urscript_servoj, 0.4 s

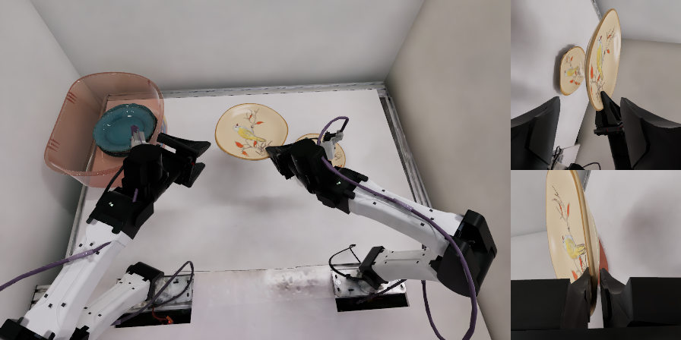R joints 46 72 51 -9 24 93, 312 -44 247, 86 27 -44, -36 -31 -88, 7. L joints -28 51 52 -26 -2 -82, 276 141 299, 83 -35 -43, 32 -32 89, 63. Camera -133 32 940, 49 -3 -87, -6 -100 0
servoj([0.7971, 1.2578, 0.8958, -0.1487, 0.4269, 1.6257]) # right
rq_move(233) # right
servoj([-0.4882, 0.8909, 0.9028, -0.4531, -0.0277, -1.4297]) # left
rq_move(71) # left

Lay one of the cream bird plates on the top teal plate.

servoj([0.7960, 1.2567, 0.8915, -0.1546, 0.4207, 1.6230]) # right
rq_move(255) # right
servoj([-0.4871, 0.8903, 0.9032, -0.4634, -0.0271, -1.4238]) # left
rq_move(69) # left
